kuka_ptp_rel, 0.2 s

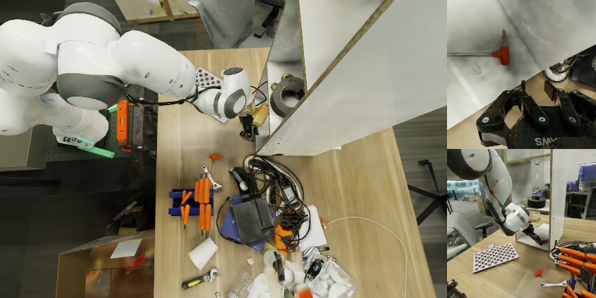R joints -1 53 3 -92 -67 147 -92, 726 -37 76, 33 -44 -84, -54 -81 22, 38. Camera 578 -281 947, 0 21 -98, 100 -2 0

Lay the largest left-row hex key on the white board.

PTP_REL {A1 3.51, A2 -0.79, A3 -0.85, A4 -0.21, A5 2.11, A6 -15.59, A7 -3.46}
GRIP(49.9)
